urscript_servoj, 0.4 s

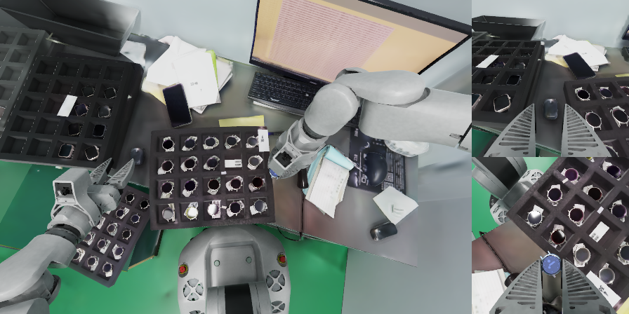R joints 59 -34 -135 -88 29 2 60, 492 -144 88, -12 11 -99, 77 63 -3, 37. L joints 62 16 -17 -138 -10 77 -18, 540 324 104, 76 -8 -64, -11 -99 0, 52. Base. Head -16 52. Camera 354 28 705, 29 -7 -95, -8 -100 5
servoj([1.0279, -0.5996, -2.3502, -1.5417, 0.5055, 0.0386, 1.0442]) # right
rq_move(177) # right
servoj([1.0875, 0.2863, -0.3049, -2.4088, -0.1762, 1.3490, -0.3108]) # left
rq_move(144) # left
set_base([0.000, 0.000, 0.0000])
set_head([-0.2876, 0.9119])

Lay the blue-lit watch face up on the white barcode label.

servoj([0.9232, -0.3352, -2.2576, -1.1925, 0.6091, 0.1195, 1.1322]) # right
rq_move(184) # right
rq_move(140) # left
set_base([0.000, 0.000, -0.0002])
